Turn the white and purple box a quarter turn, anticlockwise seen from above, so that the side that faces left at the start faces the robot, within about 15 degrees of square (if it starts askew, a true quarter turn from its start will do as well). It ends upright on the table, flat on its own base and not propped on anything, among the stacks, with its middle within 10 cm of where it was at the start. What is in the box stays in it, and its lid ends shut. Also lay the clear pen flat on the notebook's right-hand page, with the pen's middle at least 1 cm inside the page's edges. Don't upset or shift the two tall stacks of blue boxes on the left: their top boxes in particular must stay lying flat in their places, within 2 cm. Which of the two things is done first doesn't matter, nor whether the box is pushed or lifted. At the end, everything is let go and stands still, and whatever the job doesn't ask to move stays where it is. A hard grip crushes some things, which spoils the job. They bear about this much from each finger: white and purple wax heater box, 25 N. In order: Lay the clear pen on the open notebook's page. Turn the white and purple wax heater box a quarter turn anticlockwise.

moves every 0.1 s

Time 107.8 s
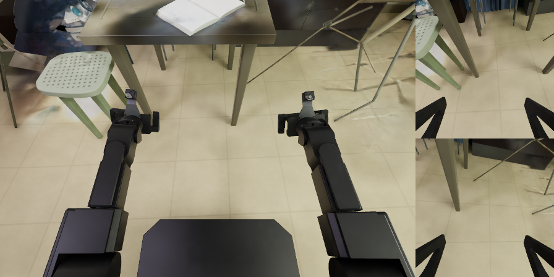C560 R575629348511555583599484498099e581602231 L440627352493554584599514499099e432602235

R504497492499501501500 L510494498499503500500 B500500498
R510492485498501501500 L520487496499505500500
R514486472497502501500 L536476493499509499500
R523483463496503501500 L550471489498513499500
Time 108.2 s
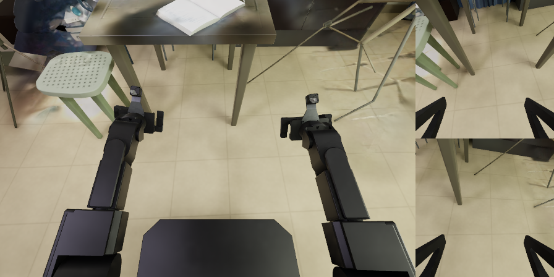C560 R577628341510561578599487498099e582602226 L447623350499559581598514490099e432602235

R525479462497503502500 L555468488499513499500
R524477464497503501500 L554468488499513498500
R523476464497503501500 L554468488499513498500
R523477463497503501500 L552467489499512498500
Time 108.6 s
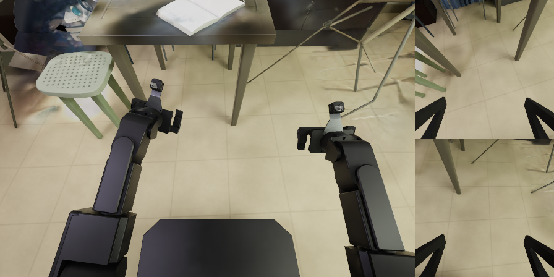C560 R584623325510568572599491495099e586600213 L466614344513564575595512473099e435603236

R523478462497503500500 L555464491500513498500
R522478463496503501500 L555461493501514498500
R522478463496503501500 L554459494501513497500
R524476464497503500500 L552461493500512498500
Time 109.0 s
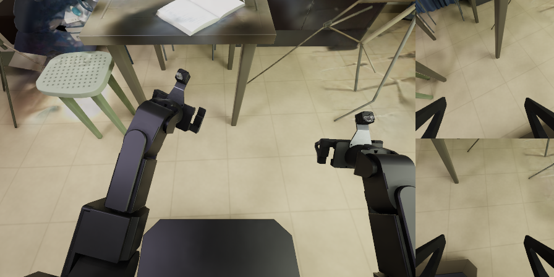C560 R592617310509575565599495491099e590596201 L485605339527568568589509456099e440603241

R523478462496503500500 L554462492500513498500
R522479463496503500500 L554460492500514497500
R521478463497502501500 L553461491500513497500
R522478462496502500500 L552462492500512498500e515491534
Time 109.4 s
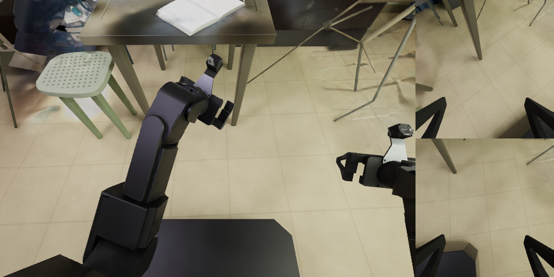C560 R599612295508581558599499487099e595589189 L505594334539571558580504441099e449602250

R524479461495503499500 L553463490500513498500e512488538
R522478463496503500500 L549463491501514500500
R522479463496503500500 L551465489499513498500
R522480463495503500500 L554465489499513498500e521481539
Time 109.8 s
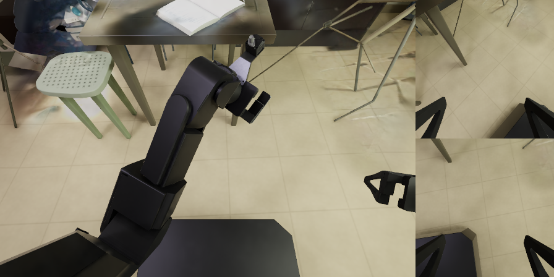C560 R606606279507586551598502483099e598580178 L525581329551572548569500427099e455598263

R517483473497502499500e516470476 L542473492499511498500e507480538
R512486483499501498500e517473483 L523484499501507502500
R505491491499498498500 L508498500500502502500
R503493498 L505500499e498496507
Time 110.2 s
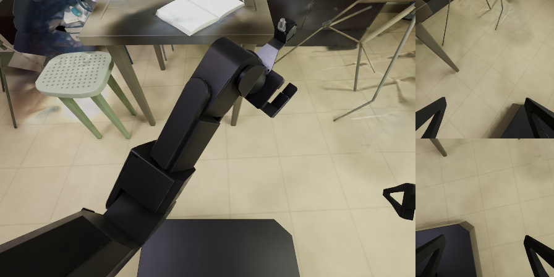C560 R610604272508587548598502481099e602572171 L533576327555572543563499422099e458593271

R501494501 L504499499e497496506
R501494501 L502498501
R501494501 L500498502
R501494501 L500498502
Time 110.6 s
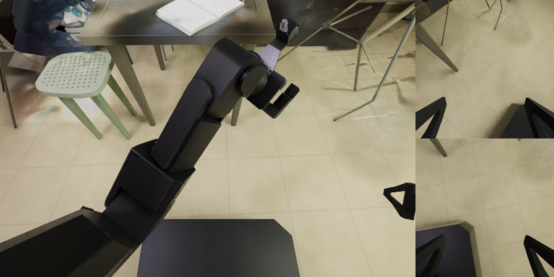C560 R610603273508587548598502481099e603572171 L534575327555572543563499422099e457593272

R501496500 L501498501
R500498499
hold
hold
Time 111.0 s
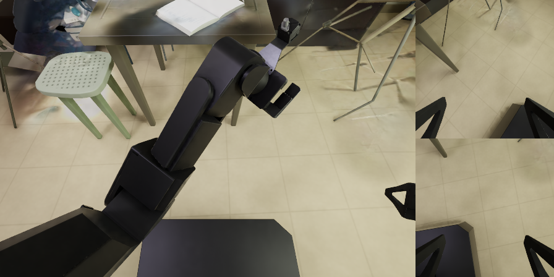C560 R610602273508587549598501481099e603572171 L534575327555572543562500422099e457592273

R501492500e500493501 L500493501e500492501
R501486500e500486501 L500486501e500485501
R500479500e500479501 L500479500e500478501
R500475500e500474501 L500474500e500473501
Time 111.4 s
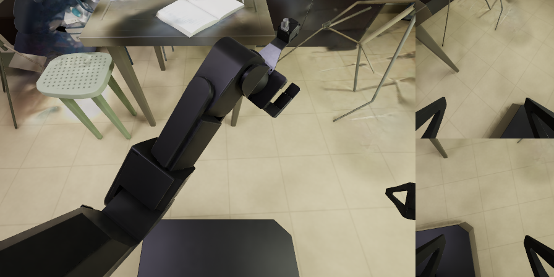C560 R610602273508587549598501482099e603572171 L534575327554572543562500422099e457592273

R500470500e500470501 L500469500e500469501
R500467500e501466501 L500465500e500466500
R500463500e500463501 L500462500e500462500
R500462500e497460500 L501460499e501460497
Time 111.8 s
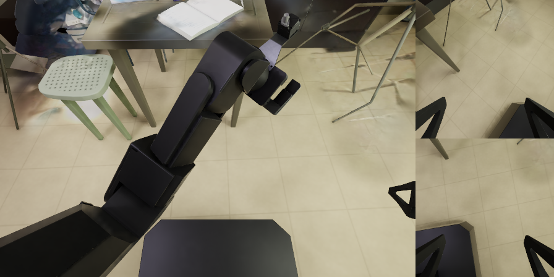C560 R610600273508587549598501482099e604571171 L533574328554573543563500422099e457591275

R500462500e495458500 L502459498e501457494
R500463501e493456499 L502459498e500455492
R500463500e490453499 L502457498e500453489
R500463500e487452498 L498458498e502454482
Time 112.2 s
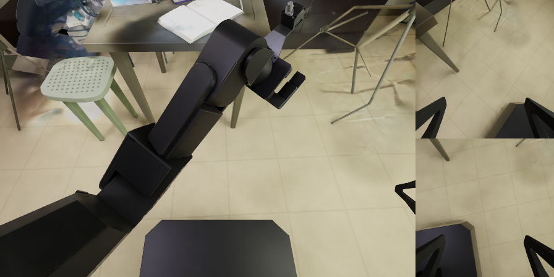C560 R610596273508587549598501482099e607569172 L534570328554573542563498423099e454587280

R500462500e485449498 L499459498e508456473
R500463500e483447497 L500459497e514459465
R500470500e480452497 L501466496e518467459
R500477499e477458496 L500472497e521475453
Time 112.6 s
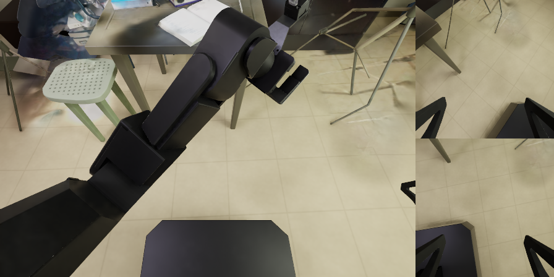C560 R610593273508587549598501482099e609567172 L534567329553573543562501422099e451583285

R500474499e476455496 L500470497e523473451
R500477499e477457496 L501473496e522475452
R500473499e477453496 L501468496e522470453
R500476499e477456496 L500471497e522473453
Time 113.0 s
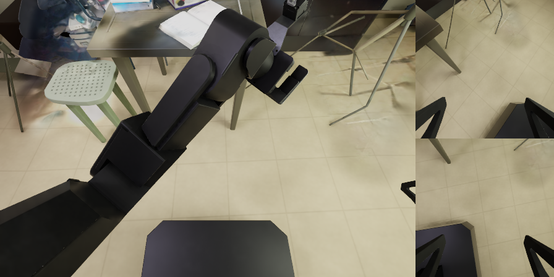C560 R611593273508587549598501482099e609567172 L534567329554573543563499423099e451583285

R499472499e476452496 L501467496e522470452
R500475499e476455497 L500470497e523473452
R499478500e476459496 L500473497e523476452
R500475499e476455496 L500470497e523473451
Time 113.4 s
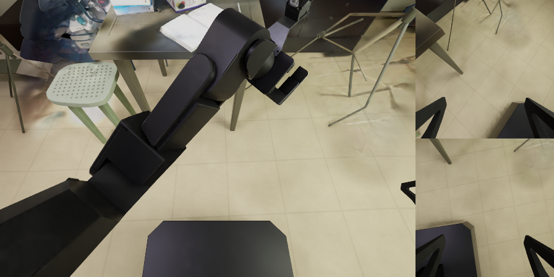C560 R610593273508587549598500483099e609567172 L534567329553573544562501422099e451583285

R500477499e477457497 L501473496e523475452
R500473499e477453497 L502469496e523470453
R500477499e477456497 L501471496e522473453
R500473500e476453497 L501468496e523470452
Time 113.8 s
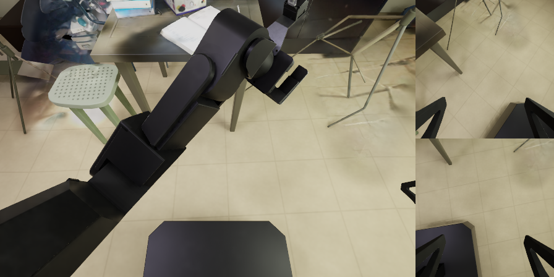C560 R610593273508587549598501482099e609567172 L534567329554573543563500422099e451583285

R500476499e476455497 L501471496e523473452
R500479500e476459496 L501473496e523476452
R500475499e476455496 L500470497e523473451
R500477499e477457497 L501473496e523475453
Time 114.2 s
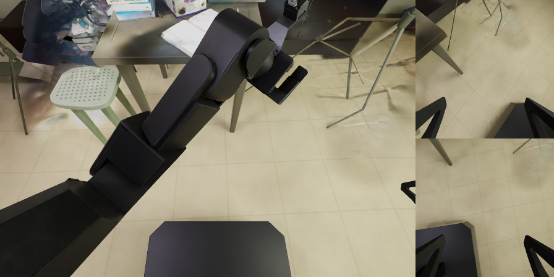C560 R611593273509587549598500483099e609567172 L534567329553573543562501422099e451583285

R500473499e477453497 L501468496e523471453
R500477499e477456497 L501472496e523473453
R500475499e476455497 L501470496e523473452
R500478499e476458497 L500472497e523475452
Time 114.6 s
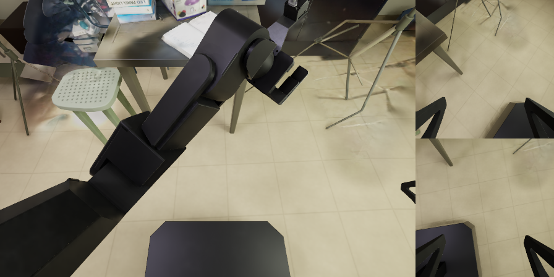C560 R610593273508587549598501482099e609567172 L534567328553573543562501422099e452584285

R500481499e477460497 L501475497e523478452
R500484499e477463497 L501478497e523481453
R501486498e477466497 L502482495498500498500e521482455
R501487499e479468498 L501482496e517480460
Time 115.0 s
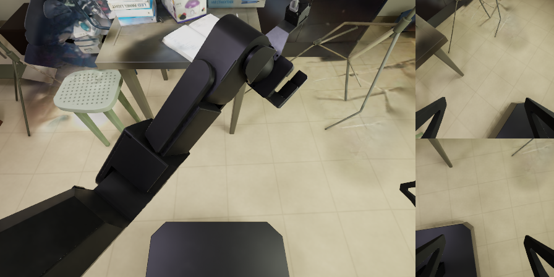C560 R611594273509586550598499482099e607568171 L534569328554572544561502421099e454587281

R501487499e482469499 L500481498498499498500e514478466
R499486500e484470499 L500482498e511477471
R500484500e486472499 L500484499e507476476
R499483501e488474500 L500486500e502475482
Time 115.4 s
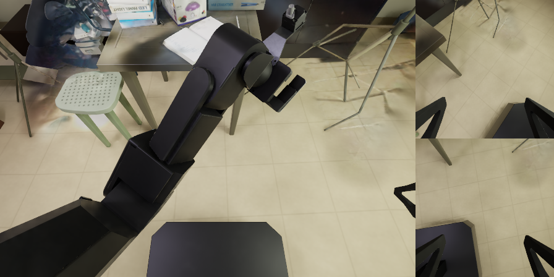C560 R611598272509587548598500481099e605569171 L534571327555572543562500421099e457590276

R500483502e490476501 L499485501e501475486
R500483502e492477501 L499485500e501477488
R500483501e494478500 L500485499e501478490
R500483501e496479501 L500483500e501479494
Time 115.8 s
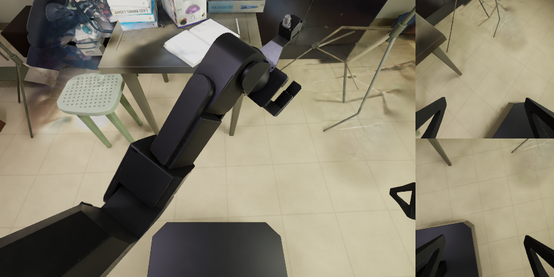C560 R611601272509587549598500481099e604571171 L534574327555572543562500421099e457592274

R499483501e497481501 L500482500e501480496
R500484500e498483500 L501484500e501482498
R500487500e498486500 L501487500e501485498
R500490500e498489500 L501490500e501488498
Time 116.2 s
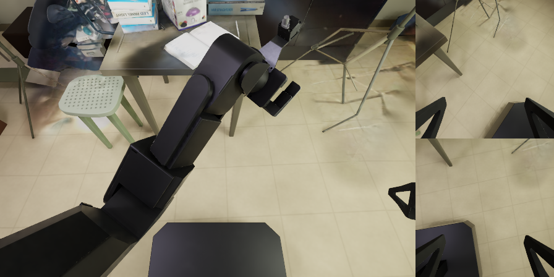C560 R611601272509587549598501481099e604571171 L534574327555572543562500421099e457592274

R500493500e498492500 L501493499e501491498
R500496500 L501496499
R500498501 L502498499
L502498500
L502498500
L501499500
hold
B505500502
B510500504
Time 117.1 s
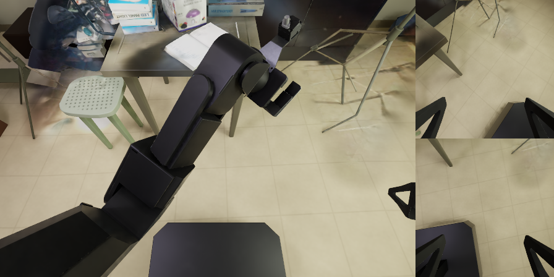C560 R611601272509587549598501481099e604571171 L534574327555572543562500421099e457592274

B515501505
B519501505
B521501506
B521501507
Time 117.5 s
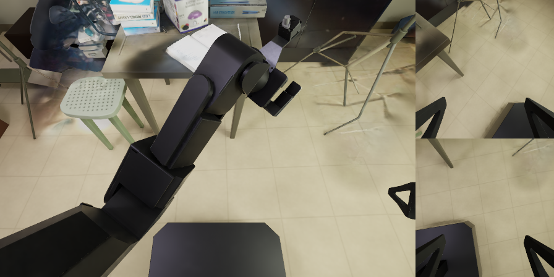C560 R611601272509587549598500481099e603571171 L534574327555572543562500421099e457592274

B521501507
B521501507
B520501506
B520501506
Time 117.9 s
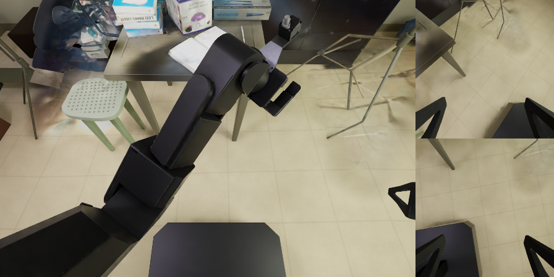C560 R611601272509587549598500481099e603571171 L534574327555572543562500421099e457592274

B520501506
B521501506
B521502506
B521502506
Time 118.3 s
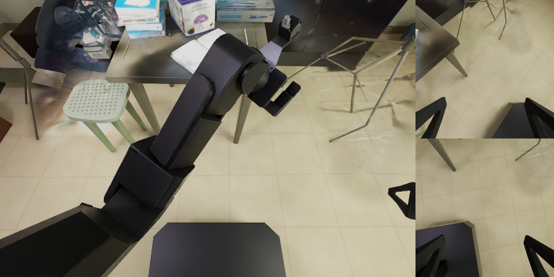C560 R611601272509587549598500481099e603571171 L534574327555572543562500421099e457592274

B521502507
B521501507
B521501507
B521501506
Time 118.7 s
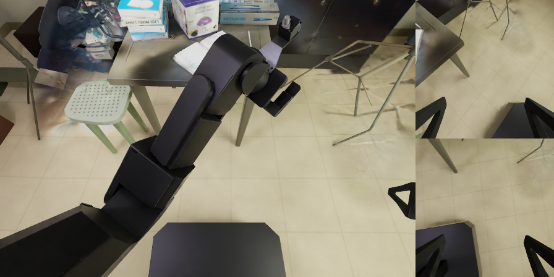C560 R611601272509587549598500481099e603571171 L534574327555572543562500421099e457592274

B521501506
B521501506
B521501506
B521501507
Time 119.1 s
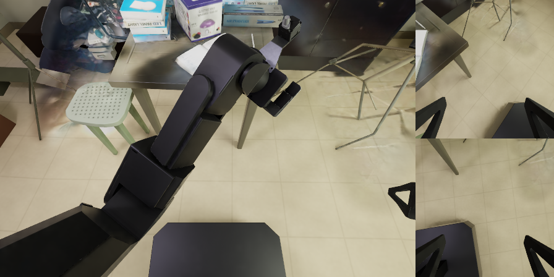C560 R611601272509587549598500481099e603571171 L534574327555572543562500421099e457592274

B520502506
B520502507
B520502507
B521501507
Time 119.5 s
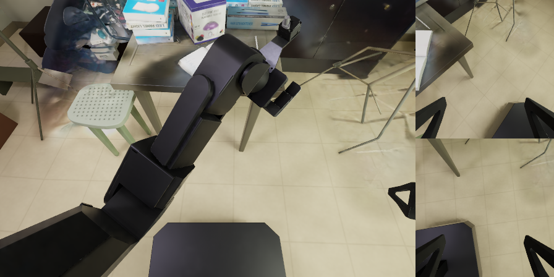C560 R611601272509587549598500481099e603571171 L534574327555572543562500421099e457592274

B521501506
B521501506
B521501506
B521501506
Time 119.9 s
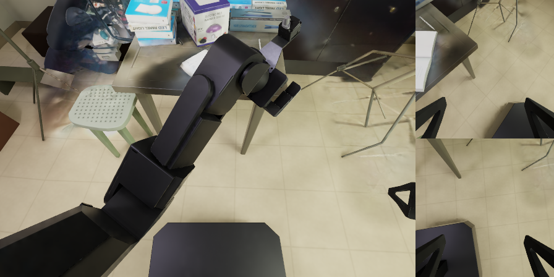C560 R611601272509587549598500481099e603571171 L534574327555572543562500421099e457592274

B521501506
B521501507
B521501507
B521502507
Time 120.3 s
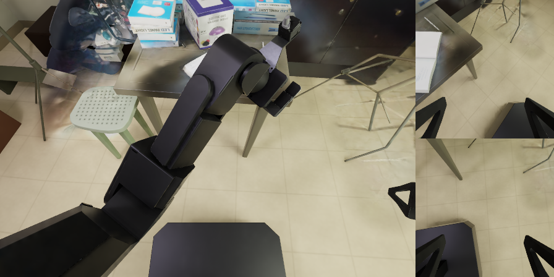C560 R611601272509587549598500481099e603571171 L534574327555572543562500421099e457592274

B521502506
B521502506
B521501506
B520501506
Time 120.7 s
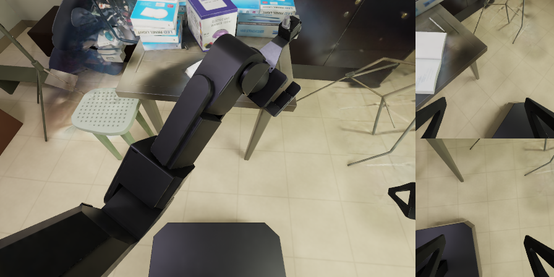C560 R611601272509587549598500481099e603571171 L534574327555572543562500421099e457592274

B520501506
B520501507
B521501507
B521501507
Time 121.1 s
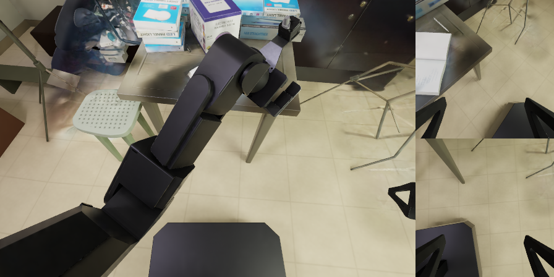C560 R611601272509587549598500481099e603571171 L534574327555572543562500421099e457592274

B521501506
B521501506
B521501506
B521501506
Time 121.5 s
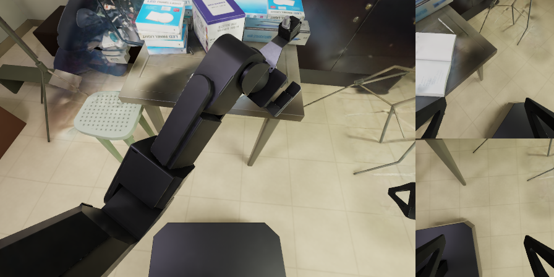C560 R611601272509587549598500481099e603571171 L534574327555572543562500421099e457592274

B521501506
B521502507
B521502507
B521502507
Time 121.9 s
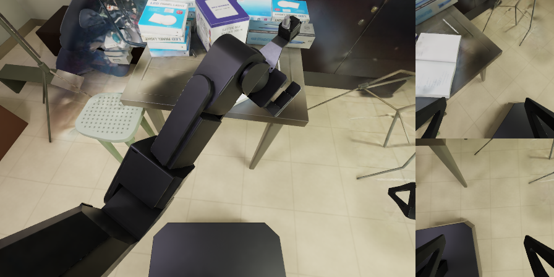C560 R611601272509587549598500481099e603571171 L534574327555572543562500421099e457592274

B521501507
B521501506
B521501506
B521501506
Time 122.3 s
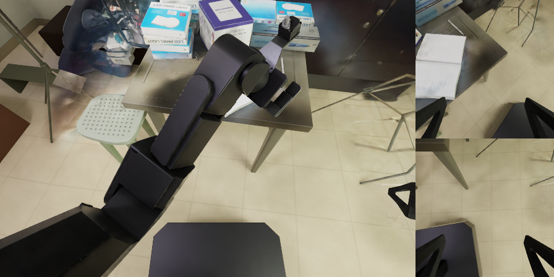C560 R611601272509587549598500481099e603571171 L534574327555572543562500421099e457592274

B521501506
B521501506
B521501506
B520501507
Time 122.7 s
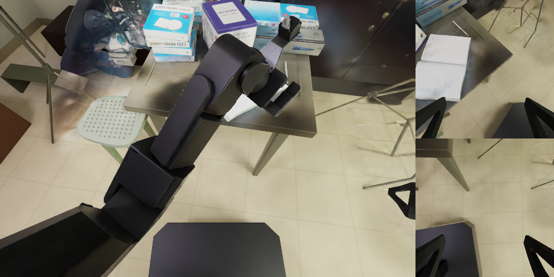C560 R611601272509587549598500481099e603571171 L534574327555572543562500421099e457592274

B520501507
B520501506
B521501506
B521501506
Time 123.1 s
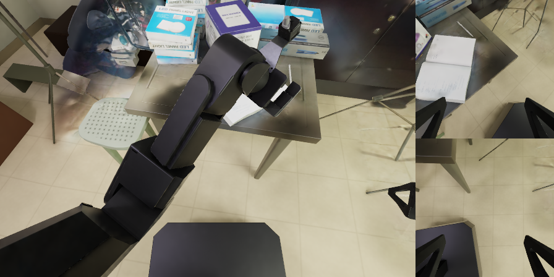C560 R611601272509587549598500481099e603571171 L534574327555572543562500421099e457592274

B521501507
B521501507
B521501507
B521501506
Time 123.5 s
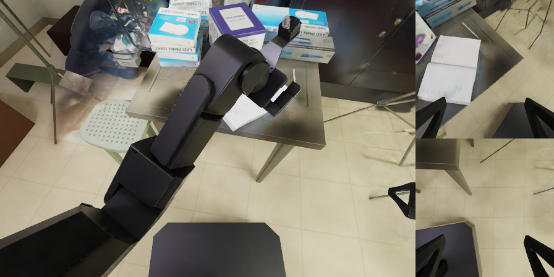C560 R611601272509587549598500481099e603571171 L534574327555572543562500421099e457592274

B521501506
B521501506
B521501506
B521502506
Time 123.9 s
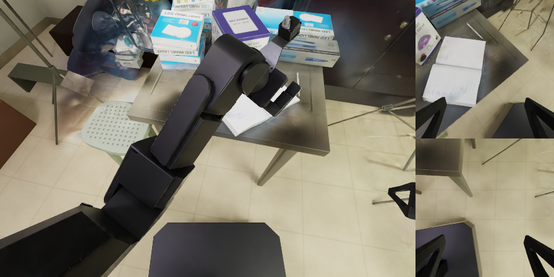C560 R611601272509587549598500481099e603571171 L534574327555572543562500421099e457592274

B521502507
B521501507
B521501507
B521501507
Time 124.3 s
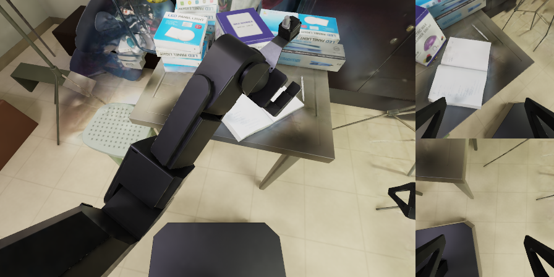C560 R611601272509587549598500481099e603571171 L534574327555572543562500421099e457592274

B521501506
B521501506
B521501506
B521501506
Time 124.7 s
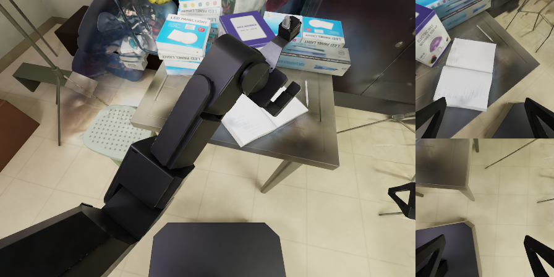C560 R611601272509587549598500481099e603571171 L534574327555572543562500421099e457592274

B521501506
B520501507
B520501507
B520501507
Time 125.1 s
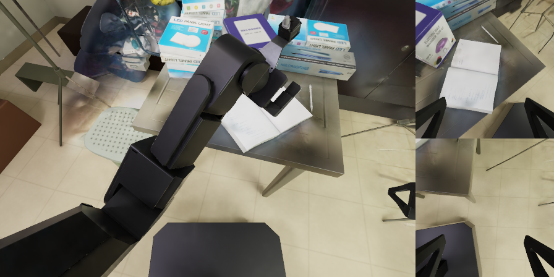C560 R611601272509587549598500481099e603571171 L534574327555572543562500421099e457592274

B521501506
B521501506
B521501506
B521501506
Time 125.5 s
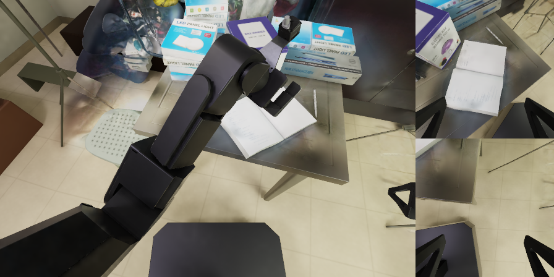C560 R611601272509587549598500481099e603571171 L534574327555572543562500421099e457592274

B521501506
B521501506
B521501506
B521501507
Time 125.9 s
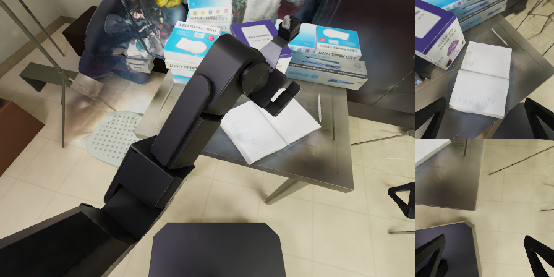C560 R611601272509587549598500481099e603571171 L534574327555572543562500421099e457592274

B521501507
B521501507
B521501506
B521501506
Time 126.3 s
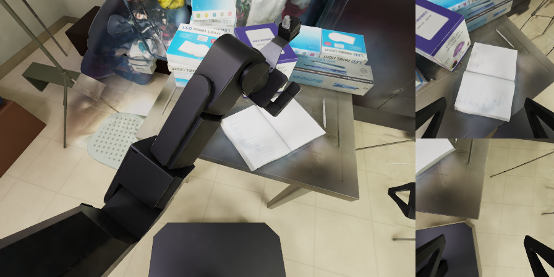C560 R611601272509587549598500481099e603571171 L534574327555572543562500421099e457592274

B521501506
B521501506
B521501506
B521501507
